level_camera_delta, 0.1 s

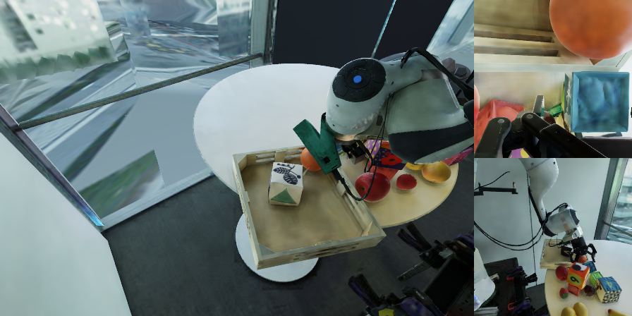R 299 448 485, 33 83 46, -44 -30 85, 87. Camera 518, 0 72 69, 100 0 0

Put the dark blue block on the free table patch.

R497505508500500500500
